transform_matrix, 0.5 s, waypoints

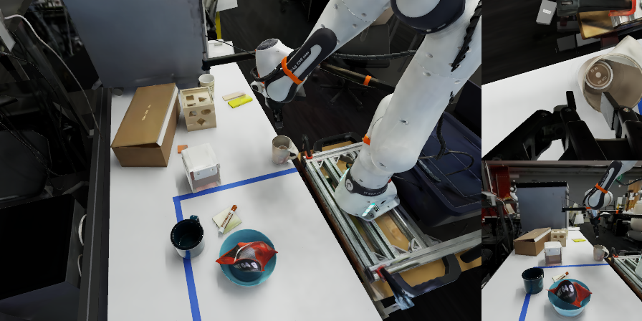R 157 -346 155, -21 6 -97, 28 96 0, 33. Camera 529 366 871, -18 -62 -76, -96 28 0
matrix: -0.936 0.278 -0.215 0.157 0.270 0.961 0.065 -0.346 0.224 0.003 -0.975 0.155; gripper: 0.033

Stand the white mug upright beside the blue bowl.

matrix: -0.937 0.279 -0.211 0.145 0.270 0.960 0.070 -0.339 0.222 0.009 -0.975 0.089; gripper: 0.034
